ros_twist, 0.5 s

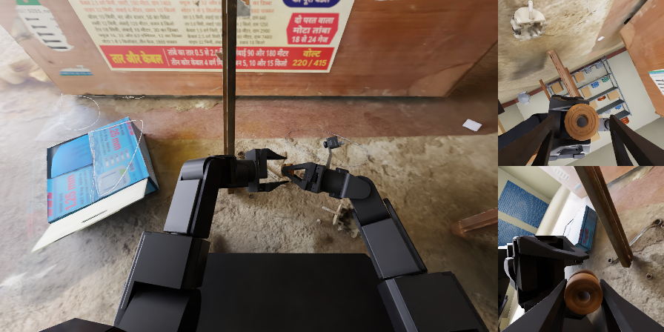R 496 -74 300, 42 86 -27, 40 -45 -80, 34. L 498 -59 301, 21 -92 -32, 90 5 43, 56. Base. Camera 218 25 802, 50 1 -86, 0 -100 -1

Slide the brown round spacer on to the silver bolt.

right_twist: {linear: {x: 0.000, y: 0.001, z: 0.000}, angular: {x: 0.00, y: 0.00, z: 0.00}}
right_gripper: {position: 0.000}
left_twist: {linear: {x: 0.000, y: -0.011, z: 0.003}, angular: {x: 0.00, y: -0.01, z: 0.00}}
left_gripper: {position: 0.054}
cmd_vel: {linear: {x: 0.000, y: 0.000}, angular: {z: 0.000}}
